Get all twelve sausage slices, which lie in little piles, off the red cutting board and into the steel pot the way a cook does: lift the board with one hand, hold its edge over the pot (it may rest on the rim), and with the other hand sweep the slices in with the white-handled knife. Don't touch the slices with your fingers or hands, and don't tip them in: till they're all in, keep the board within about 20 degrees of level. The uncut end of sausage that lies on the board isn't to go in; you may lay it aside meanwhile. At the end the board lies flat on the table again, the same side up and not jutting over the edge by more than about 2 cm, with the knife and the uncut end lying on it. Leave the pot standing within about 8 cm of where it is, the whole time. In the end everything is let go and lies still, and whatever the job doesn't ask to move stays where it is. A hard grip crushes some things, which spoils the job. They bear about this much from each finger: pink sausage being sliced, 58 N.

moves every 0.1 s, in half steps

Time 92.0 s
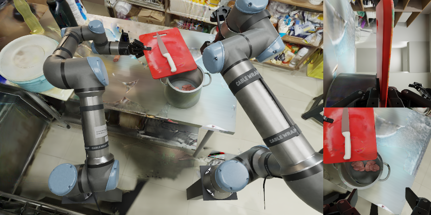C562 R558659399493596528597500523087 L489709455600498494498400500009

R517486489508500503500
R509492494
R506496497
hold
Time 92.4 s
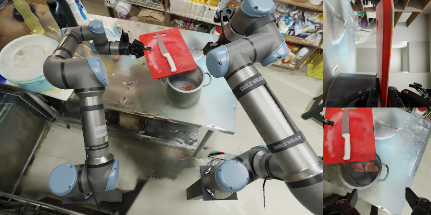C562 R560658398493595530597500523087 L489709455600498494498400500009

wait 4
L500496500
L499492499
L496480496
L493470493
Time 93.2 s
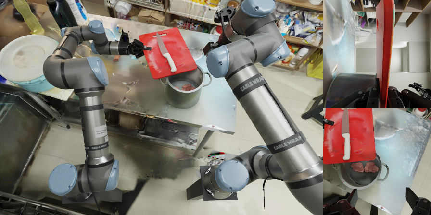C562 R560658398493595530597500523087 L488709455600498494498400500009

L479460481500496500491
L468456467500494500491
L463460463500492500491
L461468460500492500491
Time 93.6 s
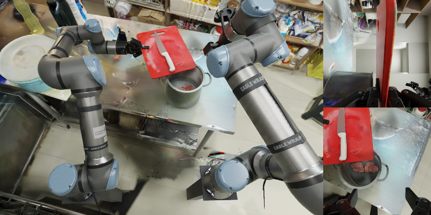C562 R560658398493595530597500523087 L485704452600498496498400501009

L462474462501492501491
L463480463501492501491
L465482464500492500491
L466484466500492500491
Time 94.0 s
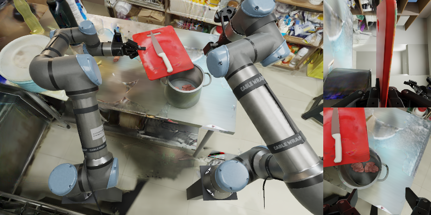C562 R560658398493595530597500523087 L481702448600498499498400500009

L473488473500494500491
L473490473500492500491
L472490472500492500491
L469490469500492500491
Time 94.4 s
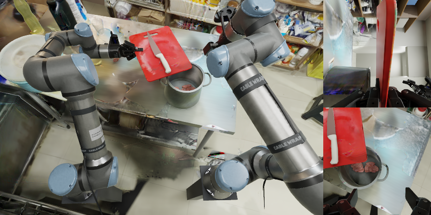C562 R560658398493595530597500523087 L477700445600498502498400500009

L468490467500492500491
L466492466500492500491
L465492464500490500491
L465492464500490500491
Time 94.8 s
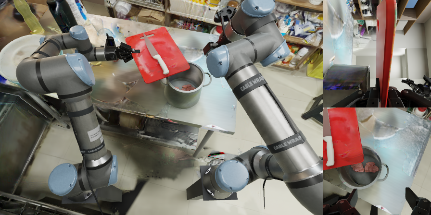C562 R560658398493595530597500523087 L473700441600498506498400501009

L465492464501490501491
L465494464501490501491
L465494464501490501491
L465496464500490500491
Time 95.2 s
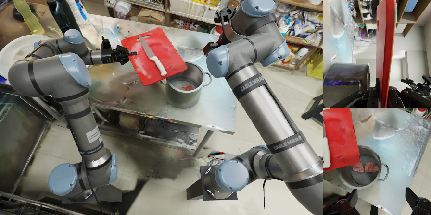C562 R560658398493595530597500523087 L469699436599498510498400500009

L463496466500490500491
L463496466500490500491
L465496467500490500491
L472496472500492500491
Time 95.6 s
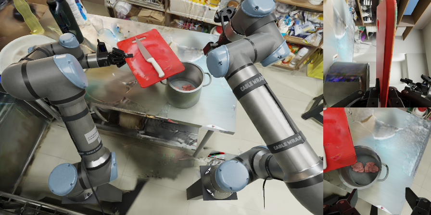C562 R560658398493595530597500523087 L465698433599498514498400500009

L472496472500492500491
L470496470500490500491
L469498469500490500491
L466498466501488499491
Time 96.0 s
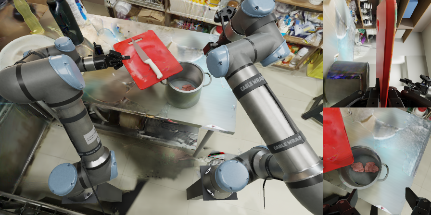C562 R560658398493595530597500523087 L461698429598498518498400500009

L466498466501488499491
L465498464500488500491
L465496464500490500491
L470498470500492500491
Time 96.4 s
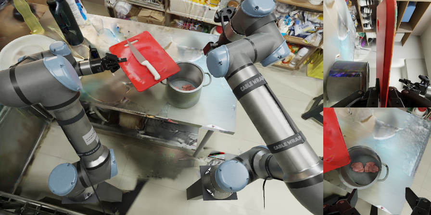C562 R560658398493595530597500523087 L457698425597498523498400500009

L470498470500490500491
L470498470500490500491
L468500467500488500491
L466500466501486501491
